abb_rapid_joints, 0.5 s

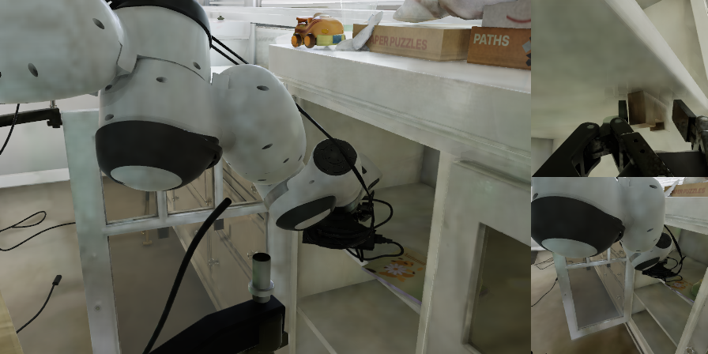R joints -40 87 50 -82 -29 177 -54, 797 74 17, 57 49 -66, -67 75 -1, 47. Camera 78 -636 470, 55 76 -33, 81 -58 0
MoveAbsJ [-39.7,87.0,49.8,-81.9,-28.9,177.2,-54.3], vmax, fine, tool0;
g_MoveTo 46.8;

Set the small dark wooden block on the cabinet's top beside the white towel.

MoveAbsJ [-38.6,87.4,49.7,-80.3,-27.1,177.0,-55.5], vmax, fine, tool0;
g_MoveTo 0.5;
